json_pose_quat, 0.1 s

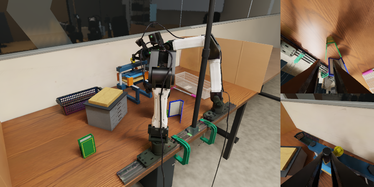R 503 -1 311, 81 45 -38, 49 -87 0, 18. L 164 61 150, 0 0 -100, 70 -72 0, 33. Camera -414 679 646, 69 -55 -47, -62 -78 -1
{"right": {"position": [0.503, -0.001, 0.311], "rotation": [0.141, -0.802, -0.210, -0.541], "gripper": 0.018}, "left": {"position": [0.164, 0.061, 0.150], "rotation": [0.002, 0.926, 0.377, -0.003], "gripper": 0.033}}

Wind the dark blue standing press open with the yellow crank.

{"right": {"position": [0.508, -0.044, 0.316], "rotation": [0.135, -0.805, -0.198, -0.543], "gripper": 0.000}, "left": {"rotation": [0.001, 0.926, 0.377, -0.003], "gripper": 0.032}}
